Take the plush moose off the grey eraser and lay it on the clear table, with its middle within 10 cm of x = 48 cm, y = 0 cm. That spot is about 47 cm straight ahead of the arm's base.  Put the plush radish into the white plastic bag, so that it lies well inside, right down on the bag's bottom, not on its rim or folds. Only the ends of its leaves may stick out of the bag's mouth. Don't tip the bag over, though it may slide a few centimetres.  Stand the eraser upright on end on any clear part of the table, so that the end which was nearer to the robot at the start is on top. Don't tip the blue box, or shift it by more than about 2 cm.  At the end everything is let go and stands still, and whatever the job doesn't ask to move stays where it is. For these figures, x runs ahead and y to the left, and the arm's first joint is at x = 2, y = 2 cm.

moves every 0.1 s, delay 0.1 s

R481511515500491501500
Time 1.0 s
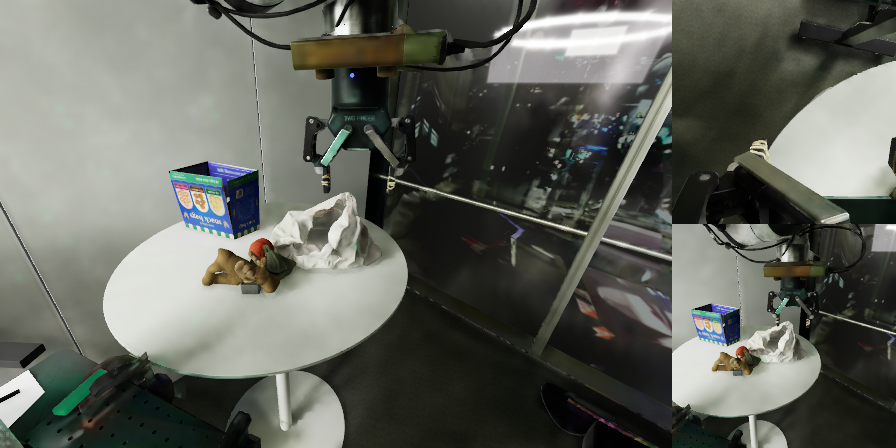C526 R511535343505599490401507514083e427449262

R463521529501481502500
R447530542502473502500
R439535548502469503500
R437535548503468503500
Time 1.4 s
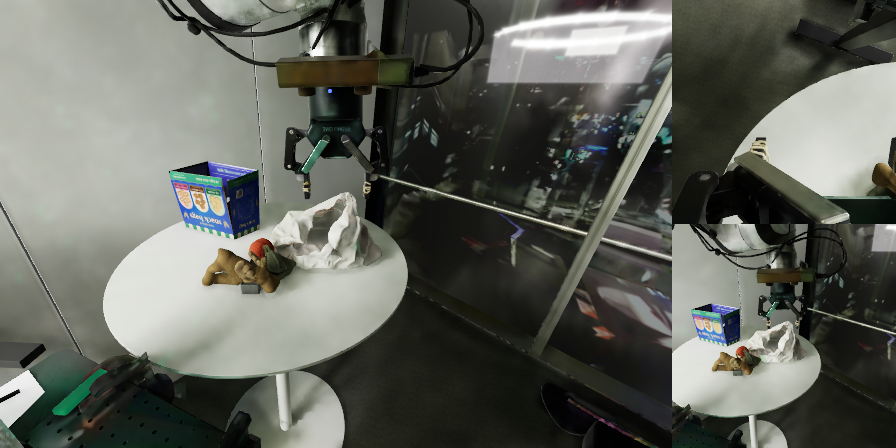C526 R501541351506599490400505497083e427449263

R439535548503468504500
R441535547503468504500
R442535547503468504500
R442535548503468504500
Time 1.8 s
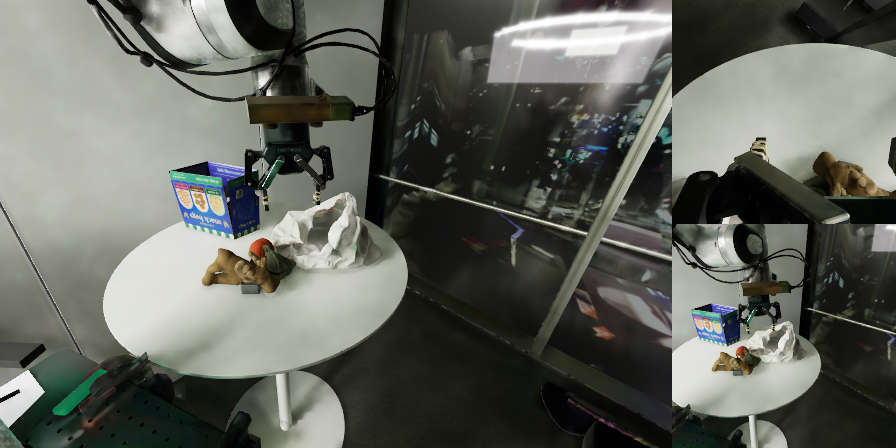C526 R481551366506600493406503465083e428449266

R441535549502467504500
R441535550502467504500
R441536550502468504500
R442536551502468504500
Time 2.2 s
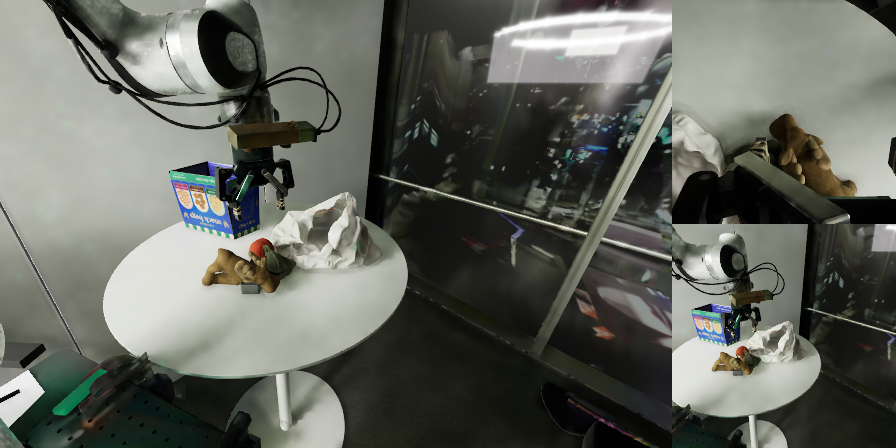C526 R462562379505600496423501436083e429449275

R443535552502468504500
R446535552502469504500
R449536552501471504500
R462540542501478504500
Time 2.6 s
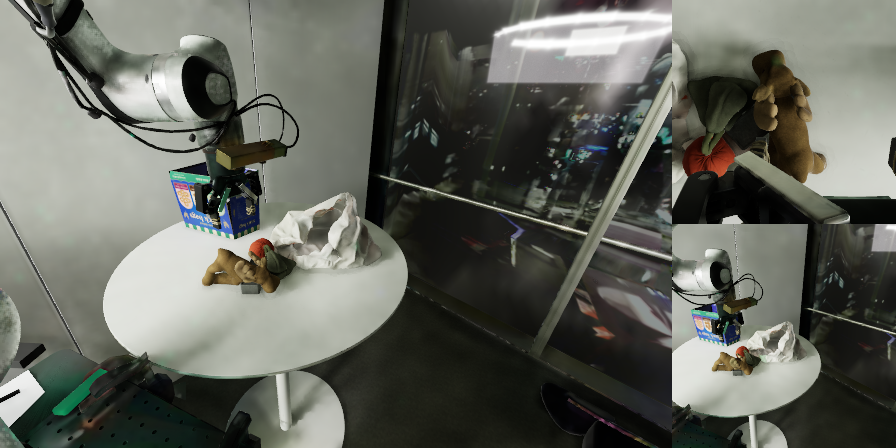C526 R444573392503600499447501415083e429450288

R474545533501484503500
R488533522501491502500
R496519514501495502500
R499505511501497502500
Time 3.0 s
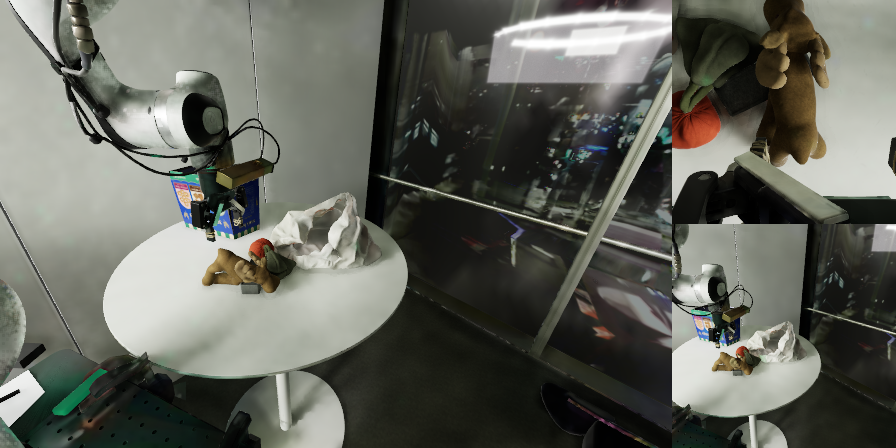C526 R436585399502600499461499408083e428453300

R499497509502498502500
R499495508
R499496506
R500497505
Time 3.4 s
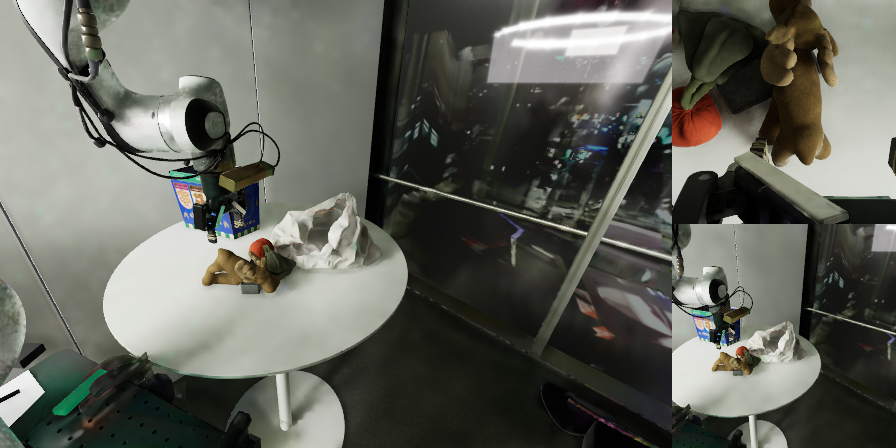C526 R435586401501600499462500407083e428454302

R500498503
hold
hold
hold
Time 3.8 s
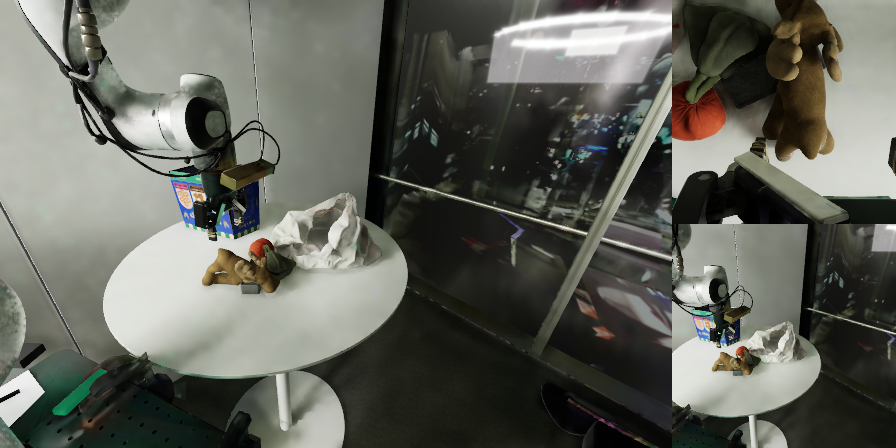C526 R435585402500600500463500407083e428454302

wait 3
R502518501500497500500
R503535503500494500500
R504550503499493500500
R504559503499493500500
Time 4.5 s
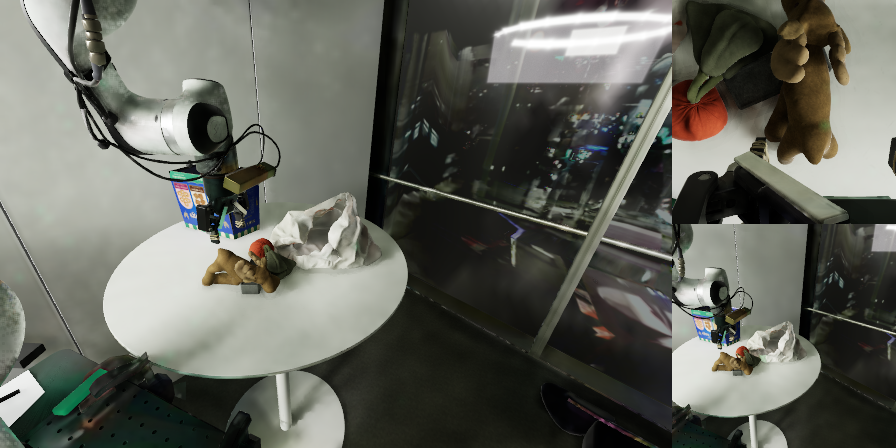C526 R436589402500600501466501406083e428455305

R502558502499495500500
R500554502499497500500
R498543502
R498534503
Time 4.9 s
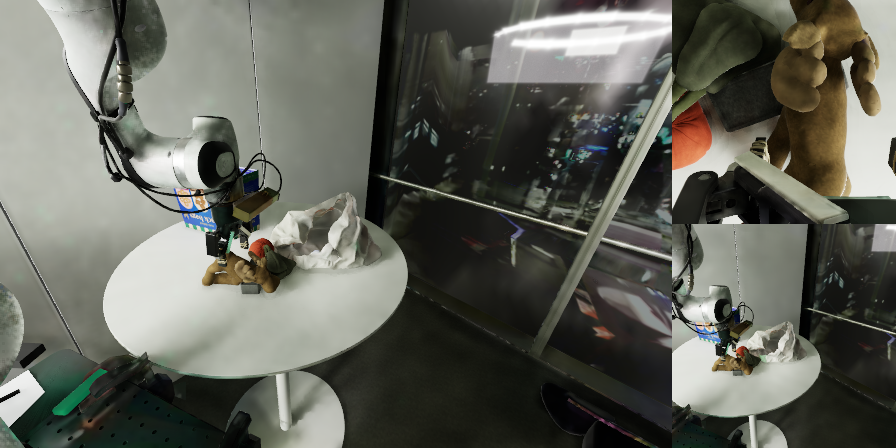C526 R437605402500600500471500404083e429461315

R498520504
R498510505
R498504504500500500460
R498501504500500500460
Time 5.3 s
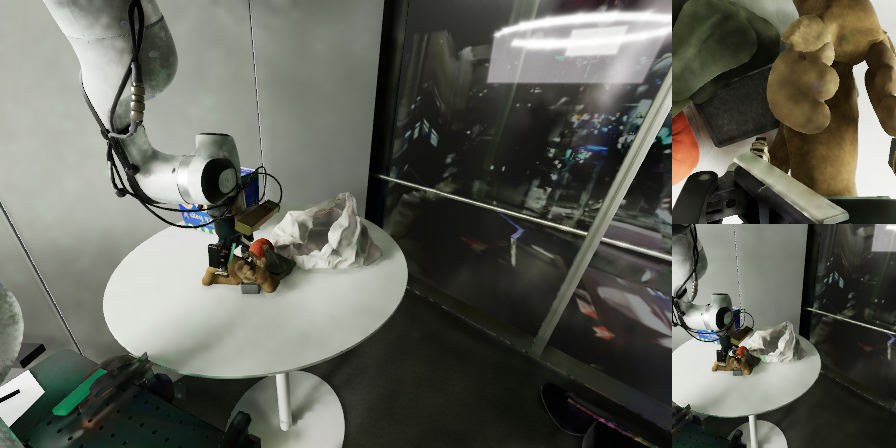C526 R437612402500600500471500404082e429464320

R498501503500500500460
R498501502500500500460
R498502501500500500460
R498502500500500500460
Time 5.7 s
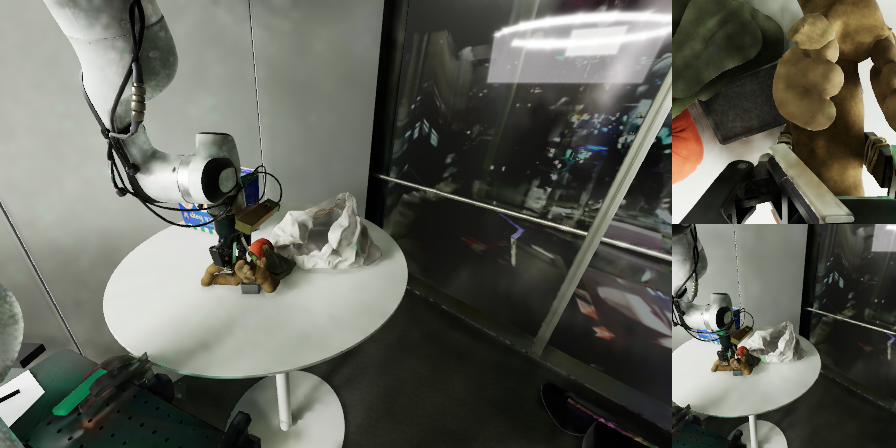C526 R437612403500600500471500404049e429464320

R499502500500500500460
R499502500500500500460
R500501500500500500460
hold
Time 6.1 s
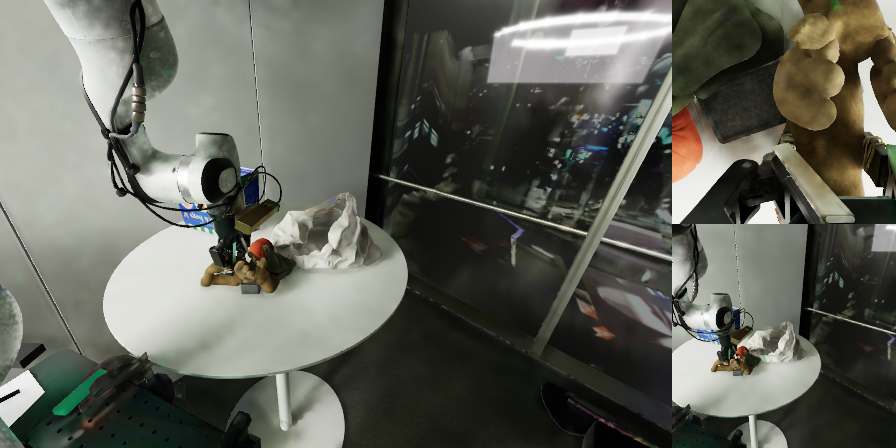C526 R437612403500600500471500404047e429463319

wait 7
R500480499
R501460499
R506441494
R512426486
R526429471499499500490
R537437458498497500490
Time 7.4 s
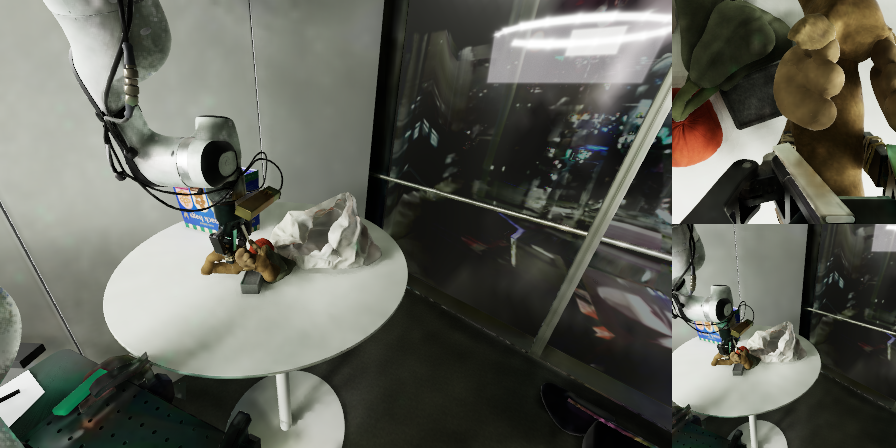C526 R438601405500600501470501404047e430460314

R550459443498494500490
R557477434498493500490
R560490430498492500490
R559495430499491500490
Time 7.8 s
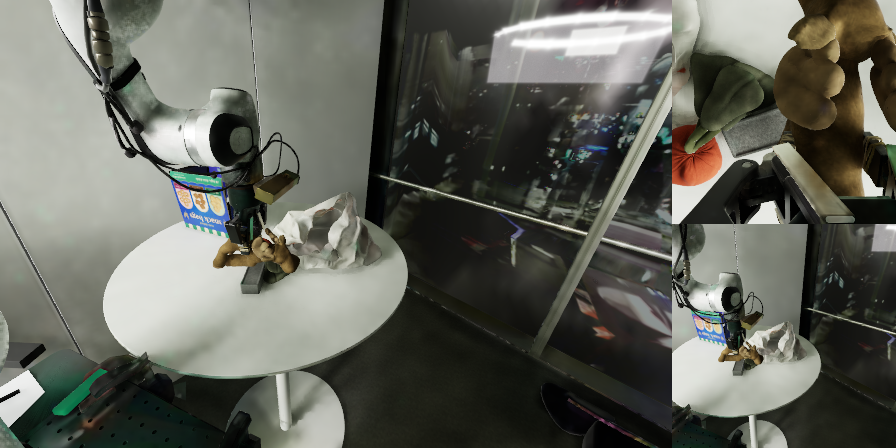C526 R454590394500600500474500403047e432454301

R549505441500492500490
R540512450501493500490
R525526464501495500490
R515537474501496501490
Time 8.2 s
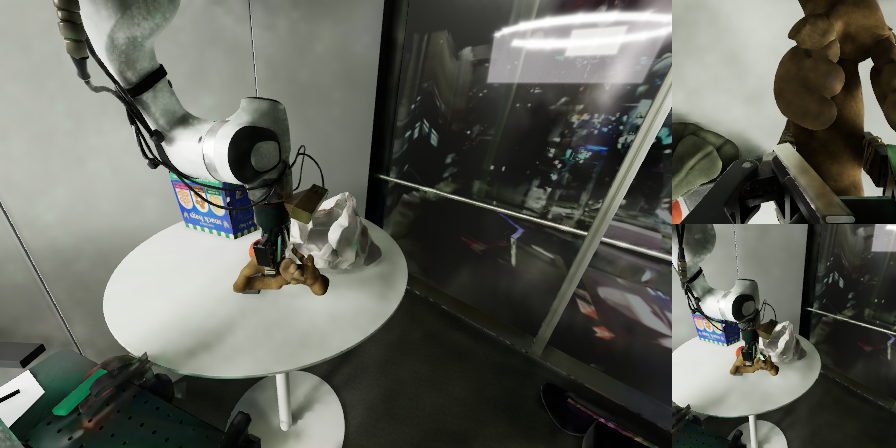C526 R471594378501600499480499402047e435453297

R508541483501497501490
R505542489
R504535493
R502527496
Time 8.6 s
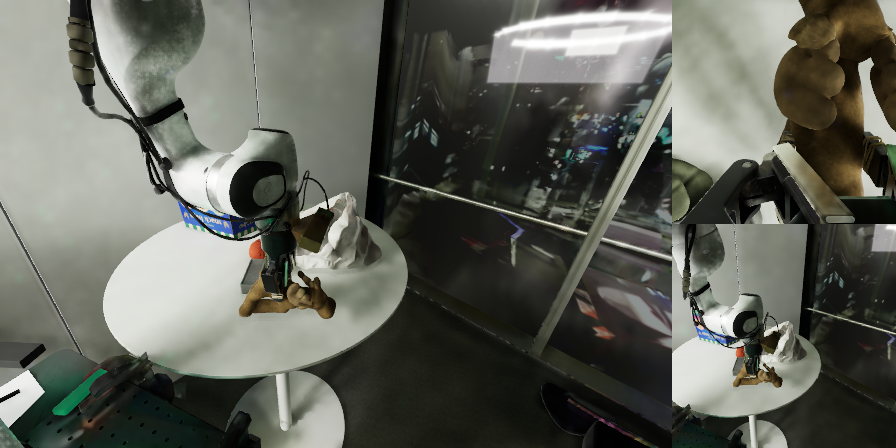C526 R475606372500600499483499402047e438455302

R501515499
R500504501
R500498501501500501537
R500497501501500501537
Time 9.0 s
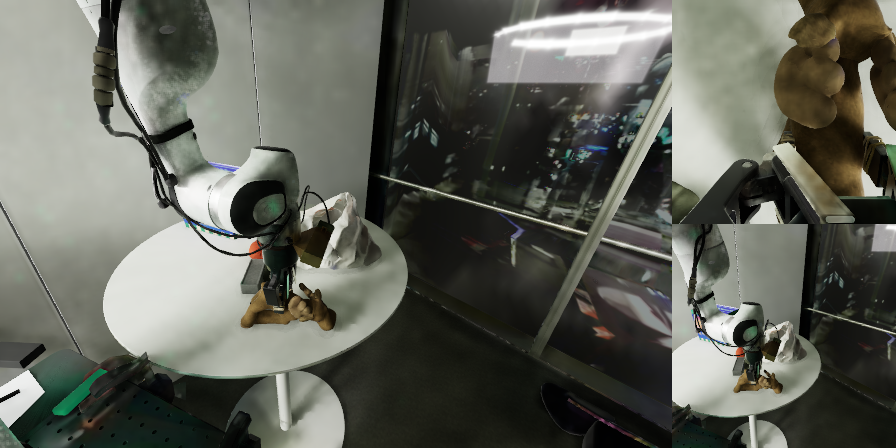C526 R475612372501600499483499401047e440458307

R500498501501500501537
R500498501501500501529
R500498500501500500520
R500498500500500500510
